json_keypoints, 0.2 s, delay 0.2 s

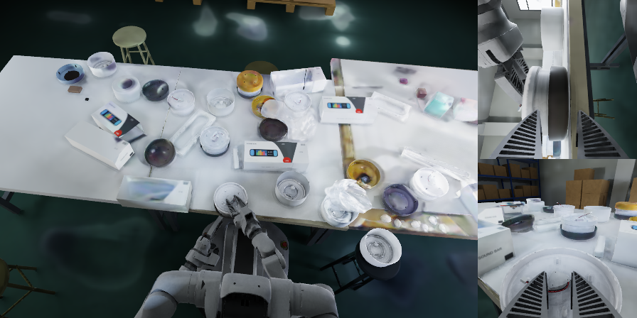R 471 89 82, 78 53 -34, 57 -82 0, 36. L 376 138 19, 91 -41 0, 0 0 -100, 55. Camera -112 25 1411, 53 3 -85, 10 -99 2
{"right": {"points": [377.6, 25.4, 122.7, 454.7, 112.4, 81.8, 486.5, 66.1, 81.8]}, "left": {"points": [266.2, 187.0, 18.8, 375.6, 137.8, -18.5, 375.6, 137.8, 56.1]}}

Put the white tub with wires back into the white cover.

{"right": {"points": [377.1, 25.2, 134.9, 450.6, 117.4, 94.0, 489.6, 60.6, 94.1]}, "left": {"points": [266.2, 187.1, 18.9, 375.6, 137.9, -18.9, 375.6, 137.7, 56.4]}}
